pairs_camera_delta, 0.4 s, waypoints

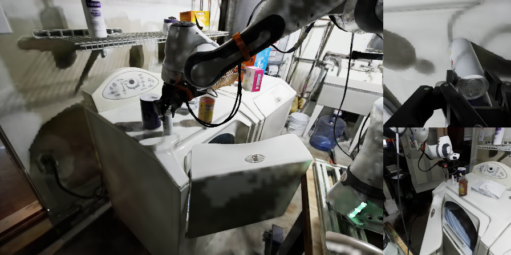R -98 -44 742, -21 72 66, -72 35 -61, 41. Camera 435, 5 -85 -53

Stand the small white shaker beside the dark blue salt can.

position x=-12 y=+0 z=+4 rotation rx=+0.0 ry=-0.4 rz=+0.7 grip=-40
